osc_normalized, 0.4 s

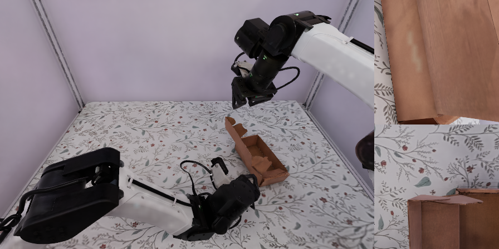R 398 -143 247, 35 15 -93, 30 -95 -4, 52. L 246 -157 80, 75 -59 -29, -4 -49 87, 39. Camera -91 8 578, 77 2 -64, 2 -100 -2

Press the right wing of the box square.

[0.000, 0.000, 0.000, 0.000, 0.000, 0.000, -0.09, -0.102, 0.260, 0.090, 0.029, 0.005, -0.004, 0.19]
